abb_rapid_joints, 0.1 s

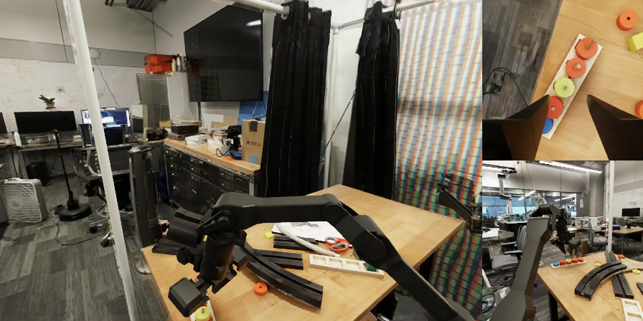R joints 40 137 131 -69 9 29, 418 316 85, 30 5 -95, 17 -99 0, 47. Camera 29 552 519, 72 -64 -24, -67 -75 -1
MoveAbsJ [40.0,136.7,130.8,-69.0,8.9,29.0], vmax, fine, tool0;
g_MoveTo 47.2;

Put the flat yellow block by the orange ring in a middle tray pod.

MoveAbsJ [40.0,135.2,130.8,-70.5,8.9,29.2], vmax, fine, tool0;
g_MoveTo 47.3;
